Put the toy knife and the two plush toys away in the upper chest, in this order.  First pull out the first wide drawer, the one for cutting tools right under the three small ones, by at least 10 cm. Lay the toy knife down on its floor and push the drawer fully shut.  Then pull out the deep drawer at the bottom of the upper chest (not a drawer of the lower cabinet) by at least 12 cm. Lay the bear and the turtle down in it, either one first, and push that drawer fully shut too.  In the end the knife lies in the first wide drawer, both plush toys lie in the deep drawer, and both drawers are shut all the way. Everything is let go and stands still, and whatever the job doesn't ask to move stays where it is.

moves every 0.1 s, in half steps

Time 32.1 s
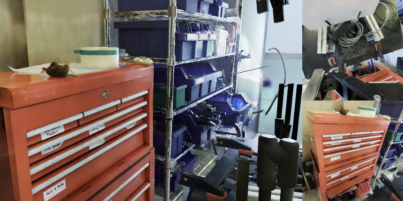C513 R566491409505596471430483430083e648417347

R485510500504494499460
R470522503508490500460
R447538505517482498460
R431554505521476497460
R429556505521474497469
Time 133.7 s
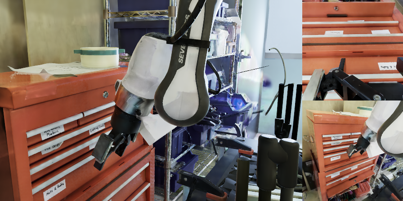C513 R471578414462590519455500410083e548433380

R497498503
hold
hold
hold
hold
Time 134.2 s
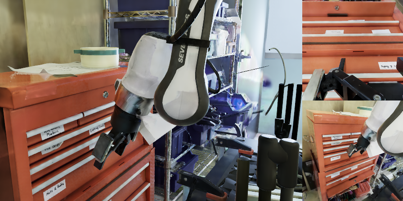C513 R471578415462590519456500410083e548433380

hold
hold
hold
hold
hold
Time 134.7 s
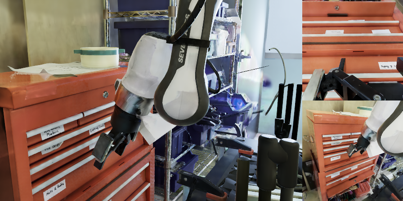C513 R471578415462590520456500410083e548433380

hold
hold
hold
hold
hold
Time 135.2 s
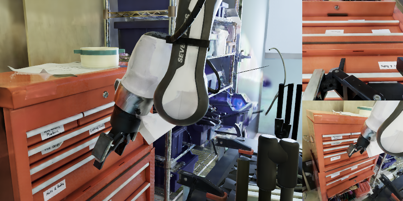C513 R471578415461590520456500410083e548433380

done
